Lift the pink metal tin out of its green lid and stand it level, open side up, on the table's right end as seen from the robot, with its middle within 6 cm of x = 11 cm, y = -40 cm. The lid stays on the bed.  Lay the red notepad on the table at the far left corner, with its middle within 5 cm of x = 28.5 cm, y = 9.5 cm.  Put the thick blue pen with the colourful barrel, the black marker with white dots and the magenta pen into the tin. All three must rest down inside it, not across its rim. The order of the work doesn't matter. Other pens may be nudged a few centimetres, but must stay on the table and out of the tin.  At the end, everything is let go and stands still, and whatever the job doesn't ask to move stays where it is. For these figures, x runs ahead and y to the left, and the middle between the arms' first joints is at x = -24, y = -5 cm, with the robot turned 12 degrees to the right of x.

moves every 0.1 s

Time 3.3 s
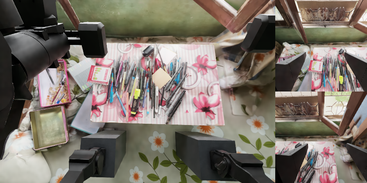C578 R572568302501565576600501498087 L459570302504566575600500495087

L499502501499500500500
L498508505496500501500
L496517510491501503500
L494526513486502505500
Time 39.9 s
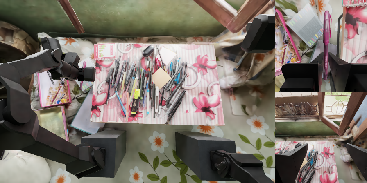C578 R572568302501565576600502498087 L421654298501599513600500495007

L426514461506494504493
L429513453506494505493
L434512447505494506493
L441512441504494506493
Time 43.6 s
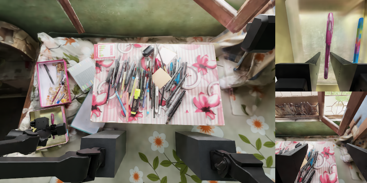C578 R572568302500565576600502498087 L368693235470593522595526519021

hold
hold
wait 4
L500493500
L496476499
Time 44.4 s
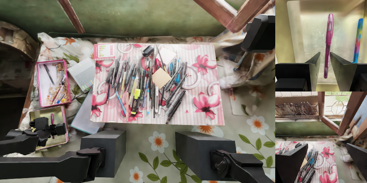C578 R572568302500565576600502498087 L367691235470593522595526519021

L495456498
L498443496
L503440496
L507449496
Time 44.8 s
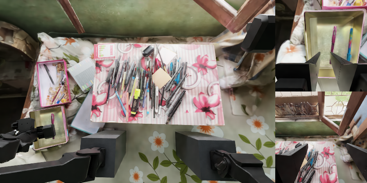C578 R572568302500565576600502498087 L366670234470593521594526520021

L506467497
L504486499
L501497500
hold
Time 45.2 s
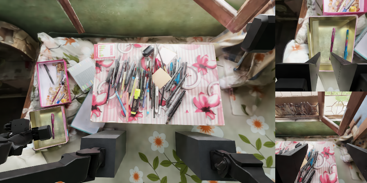C578 R572568302500565576600502498087 L367664234470593522595526520021

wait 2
L502500502
L503499510501501499500
L507498521501502498500
L511497531501503497500
L516496540501504496500
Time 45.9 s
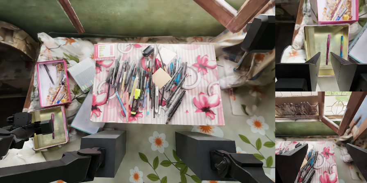C578 R572568302500565576600502498087 L371663243474594523596523516021

L522495546501505495500
L528494552501506494500
L535494556501506494500
L542493557500507494500
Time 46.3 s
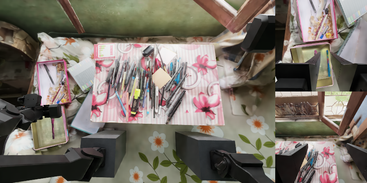C578 R572568302500565576600502498087 L383661263483595526598515508021

L550492556499507494500
L557492553498508493500
L563492549498508494500
L568491544497508494500
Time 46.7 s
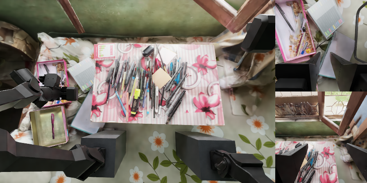C578 R572568302500565576600502498087 L406658283494597524600507497021

L572491537497508495500
L573490530496508496500
L573490522496507497500
L572490514496507497500
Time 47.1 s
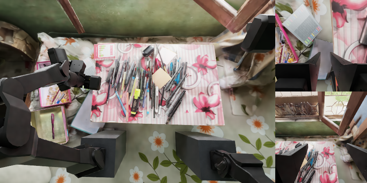C578 R572568302500565576600502498087 L435654293501598518599502486021

L568491507496507498500
L563491502496506499500
L557492498496506499500
L550493495497505499500
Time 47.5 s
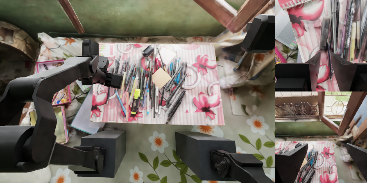C578 R572568302500565576600502498087 L456651294503599513598500479021

L541493494498504500500
L533495493498503500500
L524496494499502500500
L514497496
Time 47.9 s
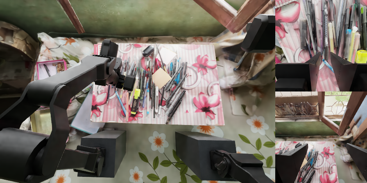C578 R572568302500565576600502498087 L470649291503599510596499474021

L505499498
hold
hold
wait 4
L501503504500500500493
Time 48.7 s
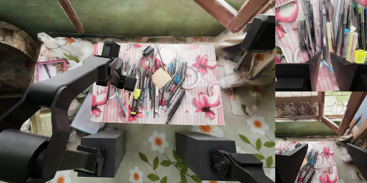C578 R572568302500565576600502498087 L471649291503599510596499473019

L502506507500500500493
L502507509
L502505508
L502505507
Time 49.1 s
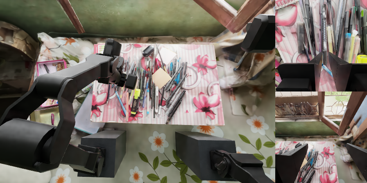C578 R572568302500565576600502498087 L471651293503599510596500473013

L502505506
L501503504
L501503502
L501505502
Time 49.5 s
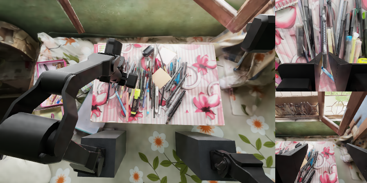C578 R572568302500565576600502498087 L472653295503599510596500473013

L500506502
L500505501
L500504501
L500505501
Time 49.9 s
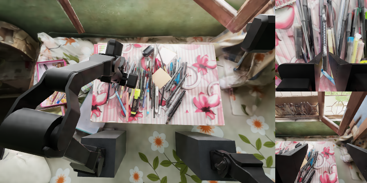C578 R572568302500565576600502498087 L472655295503599510596500473013

L500505501
L501505501
L500504501
L500504501
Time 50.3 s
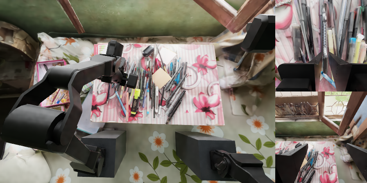C578 R572568302500565576600502498087 L472656295503599510596500473013

L501504501
L501505501
L500505501
L500504500
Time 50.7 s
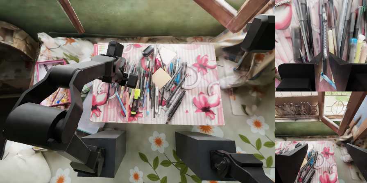C578 R572568302500565576600502498087 L472657296503599510596500473013

L500503500
L500503500
L500503500
L500503499
L500503499
L500503499
L500503500
L500503500
L500503500
L500503499
L500503500
L500503499
L500503499
L500503500499500500487
L500503499499500500487
L500503499499500500493
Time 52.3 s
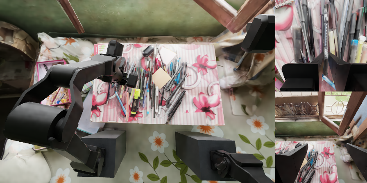C578 R572568302500565576600502498087 L472657296503599511596500474007

L501503499500500500494
L500502499500500500494
L500502499
L500502499
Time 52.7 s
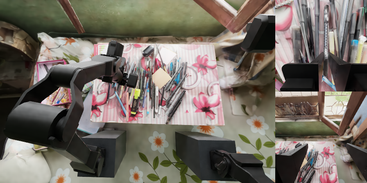C578 R572568302500565576600502498087 L472657296503599511596500474007

L500502499
L500502499
L500502499
L500502498
L500502499
L500502499
L500502499
L500502499
L500502499
L500502499
L500502499
L501494500
L501475500
L500459499
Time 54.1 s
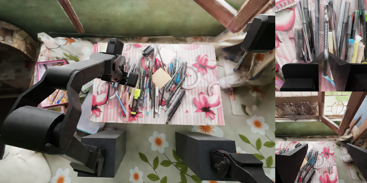C578 R572568302500565576600502498087 L472652296502599510596500474007

L500462499
L500482500
L500496501
hold
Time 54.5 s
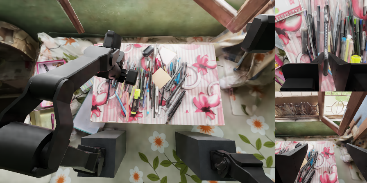C578 R572568302500565576600502498087 L472645296503599510596500474007

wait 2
L499500501
L492501502
L482503504501498500494
L472505506501497500494
L463507506501496500494
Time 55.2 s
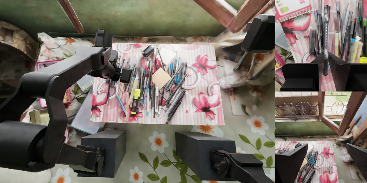C578 R572568302500565576600502498087 L464646298503599511597500477007

L455507505502496500494
L447508502503495500494
L440510499503495500494
L434511494503494501494
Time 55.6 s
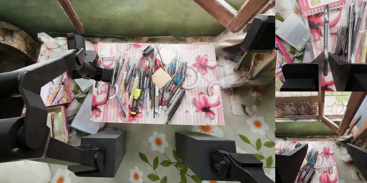C578 R572568302500565576600502498087 L443649299502599516599500484007

L431511489503494502494
L428511482504494502494
L427511474504493503494
L427511467504493504494
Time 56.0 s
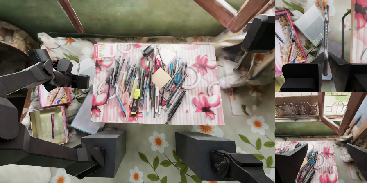C578 R572568302500565576600502498087 L415654292498598521600504493007

L430512460503493504494
L432511453503493505494
L437510447502493506494
L443509443502493506494
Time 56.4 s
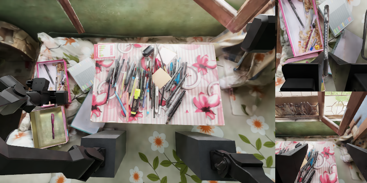C578 R572568302500565576600502498087 L389658273489596525599510503007

L449509440501493506494
L457509438500493506494
L464508438500494506494
L472507440500494506494
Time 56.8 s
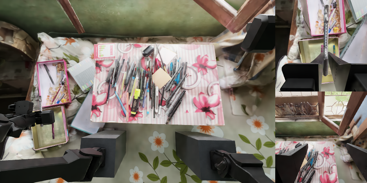C578 R572568302500565576600502498087 L372661250479595525598518513007

L478507444499494505494
L484506451499495505494
L489505457499496504494
L492503465499497503494
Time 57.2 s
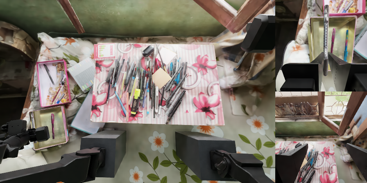C578 R572568302500565576600502498087 L366663231472593523595524519007

L495502474499498502494
L498502486
L500502495
hold
